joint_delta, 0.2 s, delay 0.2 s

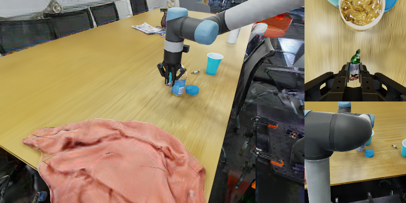R joints -187 -69 99 -120 -90 73, 603 59 118, -1 0 -100, -99 -17 1, 16. Camera 253 687 536, 46 -66 -60, -80 -60 4

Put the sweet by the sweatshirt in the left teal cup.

R420504359632500421485
